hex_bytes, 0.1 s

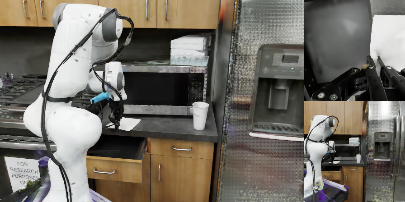R -183 587 1202, 0 100 0, 34 0 94, 9. Camera 608, 0 35 94, 100 0 0

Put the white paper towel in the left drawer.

7F47787FB7F37F77B9FFF
